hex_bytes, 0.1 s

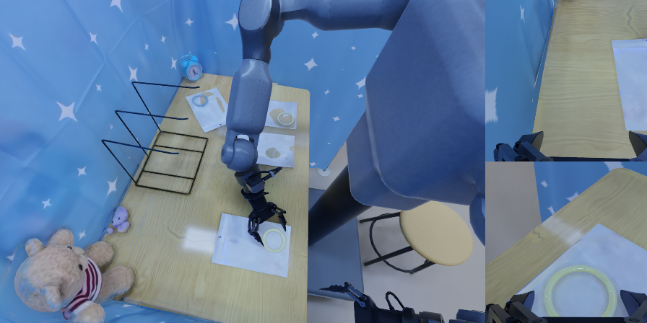R 102 746 148, 38 71 -60, -84 1 -54, 88. L 198 661 -44, -75 65 12, 16 0 99, 89. Camera 764, 0 87 50, 100 0 0

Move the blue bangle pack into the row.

8357F275479880484201680080080080080080001F
